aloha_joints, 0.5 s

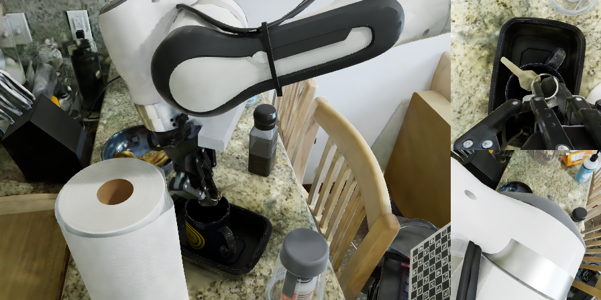R joints 8 15 11 -90 -3 90 13, 537 170 148, -27 -9 -96, -10 99 -7, 23. Camera 321 582 628, 31 -71 -63, -91 -41 0
[0.135, 0.269, 0.199, -1.577, -0.050, 1.562, 0.232, 0.26]

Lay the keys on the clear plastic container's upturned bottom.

[0.162, 0.044, 0.242, -1.863, -0.060, 1.643, 0.156, 0.00]
